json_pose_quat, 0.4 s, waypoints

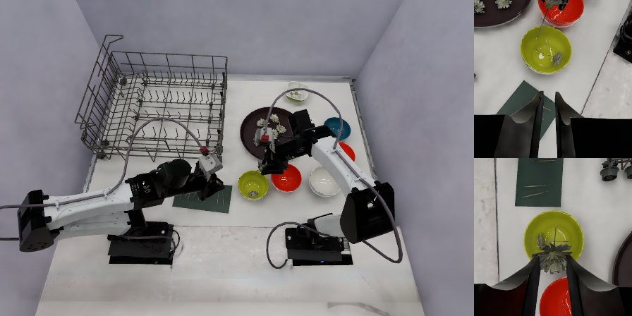R 200 -114 158, -8 79 -61, 99 -2 -16, 30. L 130 22 170, 39 -82 -41, -86 -49 16, 13. Camera -199 -21 976, 47 0 -88, 4 -100 2
{"right": {"position": [0.200, -0.114, 0.158], "rotation": [0.355, -0.664, -0.605, -0.261], "gripper": 0.030}, "left": {"position": [0.130, 0.022, 0.170], "rotation": [0.328, 0.747, -0.384, 0.432], "gripper": 0.013}}

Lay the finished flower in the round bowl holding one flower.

{"right": {"position": [0.194, -0.111, 0.115], "rotation": [0.374, -0.524, -0.718, -0.266], "gripper": 0.024}, "left": {"position": [0.125, 0.031, 0.120], "rotation": [0.236, 0.870, -0.266, 0.340]}}
